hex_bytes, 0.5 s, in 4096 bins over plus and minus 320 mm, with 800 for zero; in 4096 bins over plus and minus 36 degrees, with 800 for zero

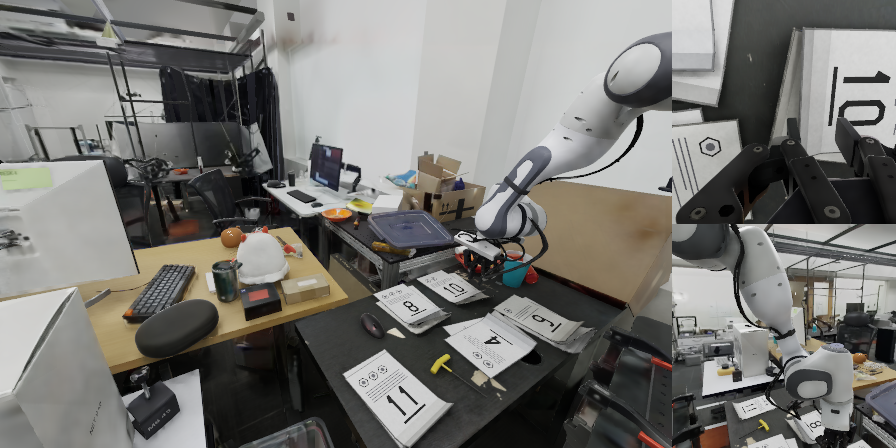R 491 521 813, -5 100 8, -49 -9 87, 35. Camera 615, 0 36 93, 100 0 0

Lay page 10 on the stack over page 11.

81182A8F4800800800993
